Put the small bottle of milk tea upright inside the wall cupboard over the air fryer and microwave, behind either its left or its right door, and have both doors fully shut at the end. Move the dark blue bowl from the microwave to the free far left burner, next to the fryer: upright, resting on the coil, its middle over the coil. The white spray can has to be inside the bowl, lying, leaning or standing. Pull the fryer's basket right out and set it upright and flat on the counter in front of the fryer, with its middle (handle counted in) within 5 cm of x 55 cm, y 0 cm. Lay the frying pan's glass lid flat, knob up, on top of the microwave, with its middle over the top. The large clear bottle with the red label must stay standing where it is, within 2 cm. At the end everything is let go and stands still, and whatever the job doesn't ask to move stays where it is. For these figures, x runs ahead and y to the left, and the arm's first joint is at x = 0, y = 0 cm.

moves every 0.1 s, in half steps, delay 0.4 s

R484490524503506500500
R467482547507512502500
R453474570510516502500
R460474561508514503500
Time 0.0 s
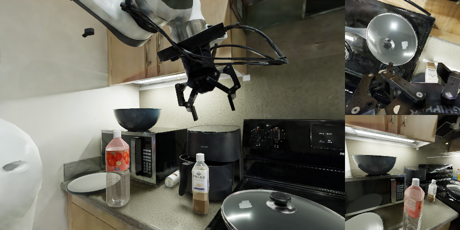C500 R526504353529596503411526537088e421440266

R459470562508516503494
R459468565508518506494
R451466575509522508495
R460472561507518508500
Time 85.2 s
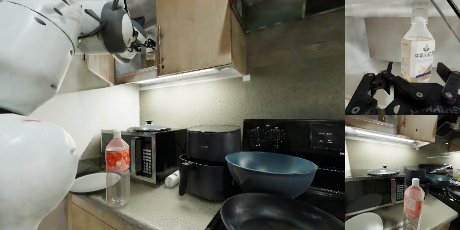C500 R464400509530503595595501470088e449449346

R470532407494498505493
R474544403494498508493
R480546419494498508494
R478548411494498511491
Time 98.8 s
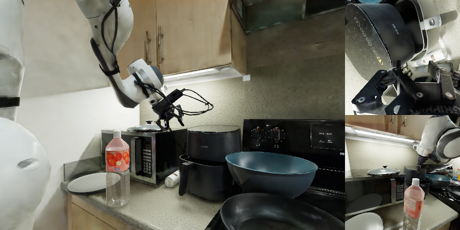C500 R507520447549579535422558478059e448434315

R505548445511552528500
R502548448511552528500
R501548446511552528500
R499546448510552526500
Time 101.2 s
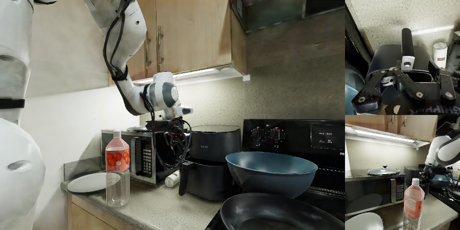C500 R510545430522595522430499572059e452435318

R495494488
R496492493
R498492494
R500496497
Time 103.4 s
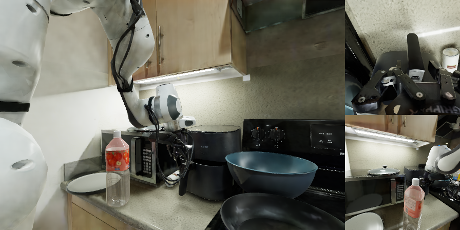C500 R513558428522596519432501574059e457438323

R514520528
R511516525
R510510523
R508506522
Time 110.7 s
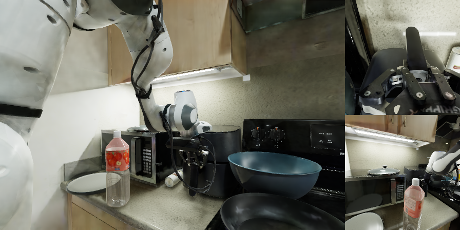C500 R526563433518595525419499558034e466443328

R514504507
R513504502
R511504501494498500523
R511504501494498500523
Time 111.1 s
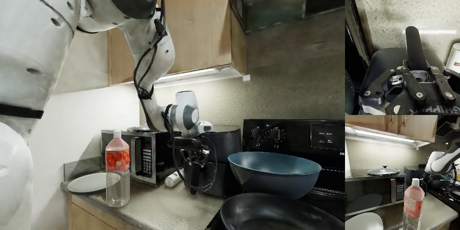C500 R527562435518595526419499558034e467444330

R510504499497498500523
R503508495497500500517
R498518489496500501508
R492520488
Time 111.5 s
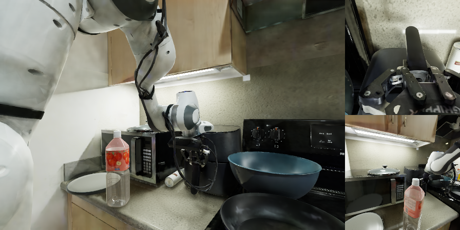C500 R528562436518595526419499558037e468444330

R492516491
R495508494
R496502495
R497498497
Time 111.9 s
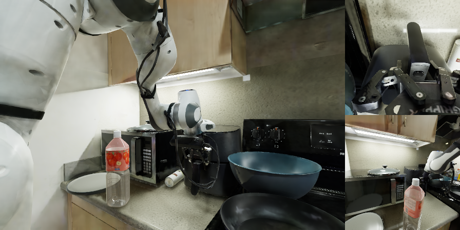C500 R530561437518595526419499558057e468444330

R499496496
R499496496
R499496496
R499496496
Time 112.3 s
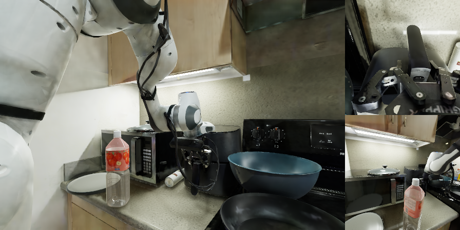C500 R529563436517595525419499558057e469445331

R499496496
R497496497
R497496497
R499496498
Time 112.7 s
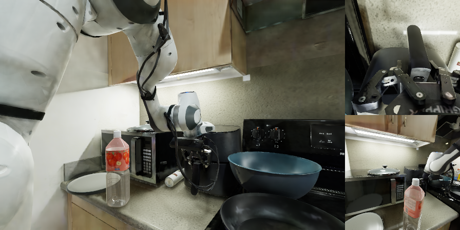C500 R529563436517595525418500558057e469445331

hold
hold
hold
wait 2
R493466492
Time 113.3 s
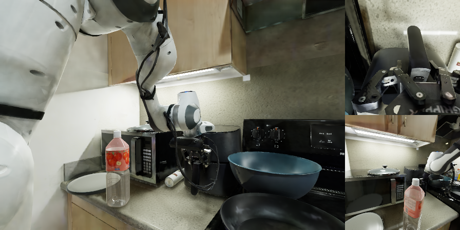C500 R529563436518595525418500558057e468444331

R487430482
R462404490504498502500
R435392498505496506500
R414410517508494509500
R406434529509492511500
R407458536511492512500
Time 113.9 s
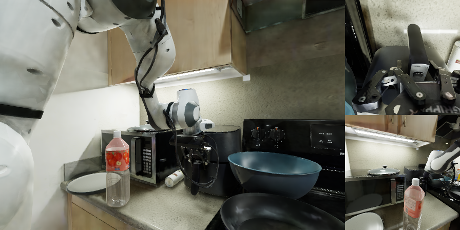C500 R529558435519595526419500558057e466443329

R433480527506492510500
R435492532509492511506
R435494541512490511506
R427494553516490512505
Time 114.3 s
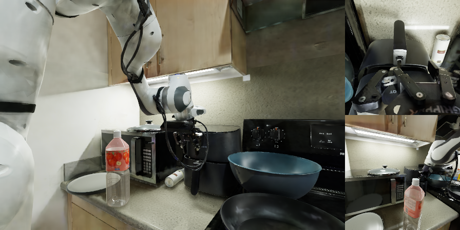C500 R519544439517594531418496557057e459438323

R434520558519488515500
R446548557520486517500
R462572554521486518500
R481594551520486517500
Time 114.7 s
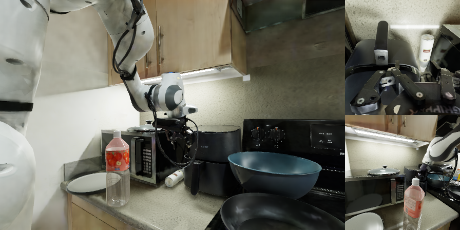C500 R509542444513593535417491555063e456438323

R495602549519488515500
R504596544517490514500
R507574539516492512500
R507560539515492511500
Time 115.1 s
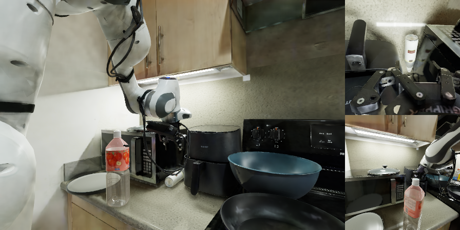C500 R500547450504590544415480549063e458439325

R507546542515492511500
R506536543514494509500
R506532540514496509500
R506526537512496508500
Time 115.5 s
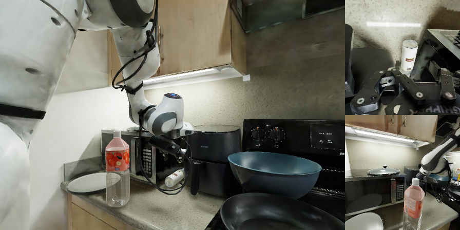C500 R499560453498587549415472545063e466444331

R505522536512496508500
R506520534511496506500
R506518532509498508500
R506518532509498508500
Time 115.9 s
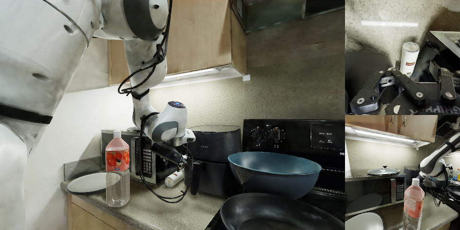C500 R499566455494585552415469541063e472448334

R508514530509498508500
R508508527511498506500
R508504525510500505500
R508500525508500503500
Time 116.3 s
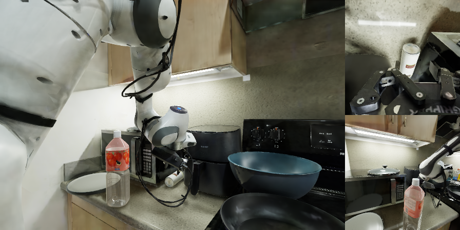C500 R499570456492584553414467540063e476451335

R507498523507500505500
R504496523507500505500
R504496523507500505500
R506498519505498503500
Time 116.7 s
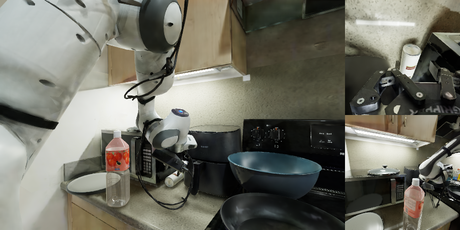C500 R499572457491583554415465539063e478452336

R506502513
R504502507
hold
hold
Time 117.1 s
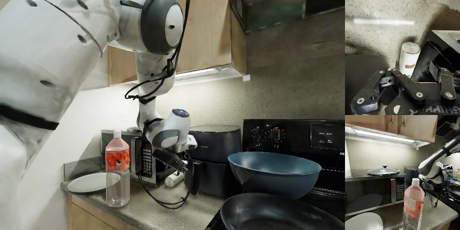C500 R499571458490583556415464539063e479453336

R496498498
R497498497
R499498496
R500498494
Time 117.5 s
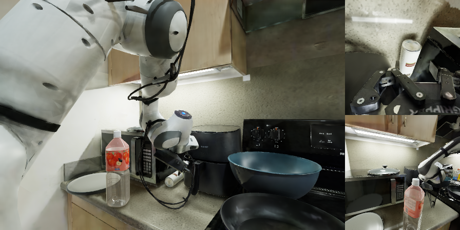C500 R500572460489581557415462537063e481454336

R500498494
R500498494
R500498494
R500498494
R495524507
R492546518501500502500
R490548519
R491560529
R495560536
R497556540
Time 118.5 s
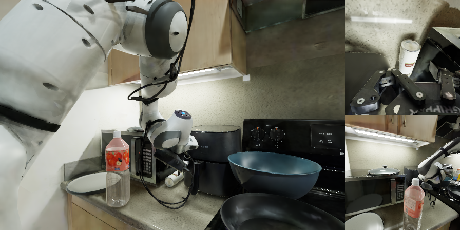C500 R500572460488581557415462537063e481455337

R500552540
R502546538
R503540534
R504532529
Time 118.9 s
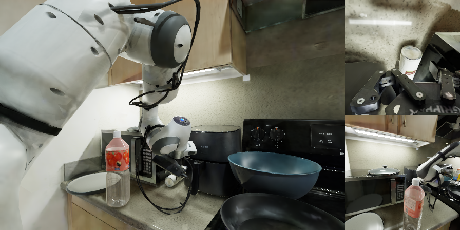C500 R497578461487581557416461537063e483459340

R505528527
R505528524
R505528524
R504530526
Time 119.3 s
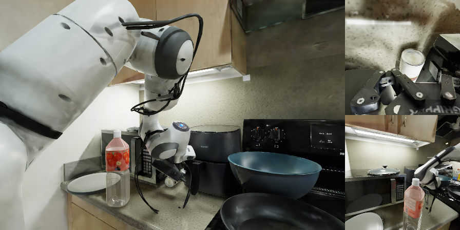C500 R497583464487581557416460537063e485463343

R504528523
R506524522
R506520519
R506518516
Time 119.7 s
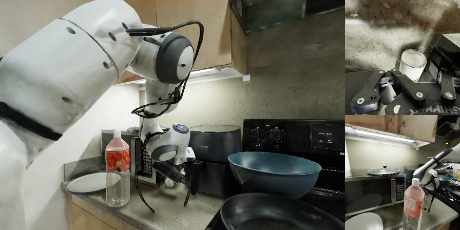C500 R496585466487581557416460537063e485465345

R506516513
R506516513
R504514510
R502510509500502500460
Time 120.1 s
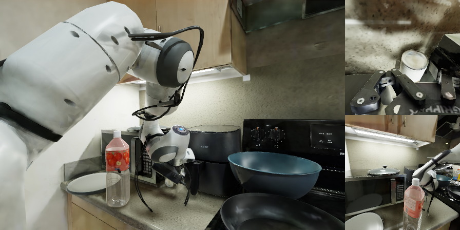C500 R496587467487581557416460537063e485466346

R500504506500502500460
R500500503501502502460
R500498500498502501460
R500498497498502501460
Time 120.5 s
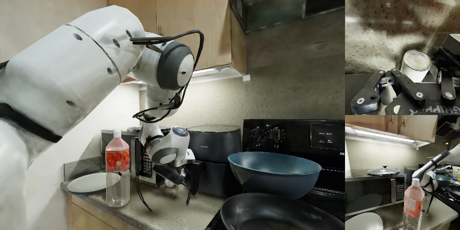C500 R497588468488581557415462536062e486468347

R500498497500500500460
hold
R500498497
R500498497
